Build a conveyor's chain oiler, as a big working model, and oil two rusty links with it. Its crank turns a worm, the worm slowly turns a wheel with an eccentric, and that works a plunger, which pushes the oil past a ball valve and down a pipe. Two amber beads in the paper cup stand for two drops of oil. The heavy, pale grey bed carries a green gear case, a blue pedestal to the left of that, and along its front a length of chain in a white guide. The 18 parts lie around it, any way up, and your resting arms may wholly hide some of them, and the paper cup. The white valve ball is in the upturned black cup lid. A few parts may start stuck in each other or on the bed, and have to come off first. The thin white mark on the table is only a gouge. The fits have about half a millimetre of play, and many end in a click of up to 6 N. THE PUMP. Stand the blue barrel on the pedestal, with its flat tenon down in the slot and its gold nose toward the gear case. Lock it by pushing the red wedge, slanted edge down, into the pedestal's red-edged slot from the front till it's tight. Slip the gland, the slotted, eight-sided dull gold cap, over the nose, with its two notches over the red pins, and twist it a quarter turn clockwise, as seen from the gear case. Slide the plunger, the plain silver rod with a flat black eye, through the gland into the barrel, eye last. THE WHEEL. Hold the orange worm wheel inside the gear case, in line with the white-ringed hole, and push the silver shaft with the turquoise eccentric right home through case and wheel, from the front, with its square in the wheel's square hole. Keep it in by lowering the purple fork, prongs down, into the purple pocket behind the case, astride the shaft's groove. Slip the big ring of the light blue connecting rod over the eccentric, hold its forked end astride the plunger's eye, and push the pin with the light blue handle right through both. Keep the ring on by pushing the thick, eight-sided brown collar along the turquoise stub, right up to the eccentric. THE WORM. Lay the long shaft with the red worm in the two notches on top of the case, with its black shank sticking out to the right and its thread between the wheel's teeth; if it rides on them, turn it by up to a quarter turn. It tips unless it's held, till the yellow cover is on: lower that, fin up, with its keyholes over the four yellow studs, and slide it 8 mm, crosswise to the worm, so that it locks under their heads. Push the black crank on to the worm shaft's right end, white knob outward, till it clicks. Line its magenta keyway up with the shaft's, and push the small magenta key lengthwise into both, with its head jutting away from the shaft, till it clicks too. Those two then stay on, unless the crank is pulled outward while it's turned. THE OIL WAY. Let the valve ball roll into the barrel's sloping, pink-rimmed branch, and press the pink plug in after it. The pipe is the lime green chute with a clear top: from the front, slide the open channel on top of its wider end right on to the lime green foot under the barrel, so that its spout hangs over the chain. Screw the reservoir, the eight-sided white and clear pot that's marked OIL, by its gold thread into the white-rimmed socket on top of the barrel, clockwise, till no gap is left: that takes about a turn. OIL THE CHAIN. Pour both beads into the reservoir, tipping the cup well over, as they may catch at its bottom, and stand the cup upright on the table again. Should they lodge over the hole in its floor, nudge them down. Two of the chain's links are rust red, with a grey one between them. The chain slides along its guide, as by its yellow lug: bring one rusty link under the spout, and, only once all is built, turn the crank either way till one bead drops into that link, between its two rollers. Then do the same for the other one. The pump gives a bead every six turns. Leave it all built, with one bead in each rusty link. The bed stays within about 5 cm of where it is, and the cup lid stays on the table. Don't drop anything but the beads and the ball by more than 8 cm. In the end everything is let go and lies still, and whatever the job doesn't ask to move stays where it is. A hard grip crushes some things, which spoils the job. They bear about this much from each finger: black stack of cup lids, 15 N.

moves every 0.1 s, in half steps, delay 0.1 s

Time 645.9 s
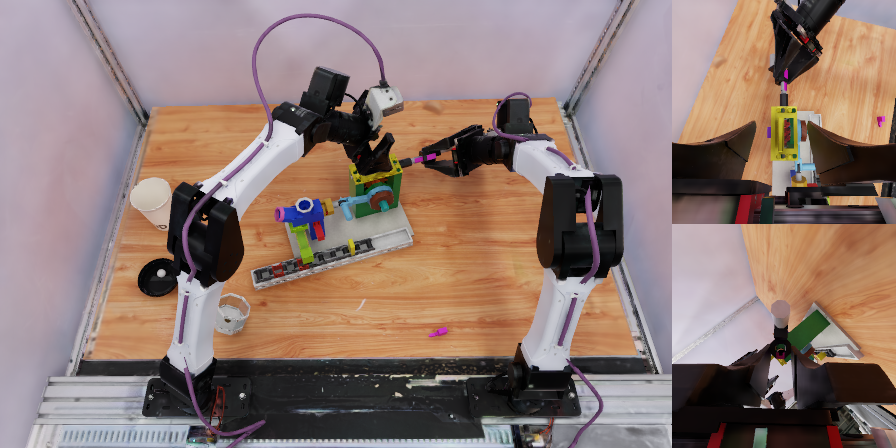C559 R544707414434558549520575437029 L520691405581554524528501404080

R480498479
R478498478
R478496478
R479498477
R479496477
